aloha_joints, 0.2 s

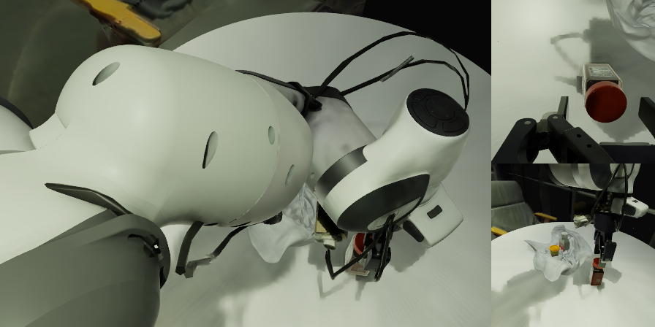R joints 3 33 -18 -108 13 138 39, 614 -146 121, -2 0 -100, 86 50 -1, 69. Camera 249 -186 873, 40 33 -85, 63 -78 0
[0.058, 0.568, -0.310, -1.882, 0.223, 2.413, 0.674, 0.82]

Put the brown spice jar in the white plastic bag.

[0.046, 0.597, -0.298, -1.874, 0.238, 2.447, 0.667, 0.81]
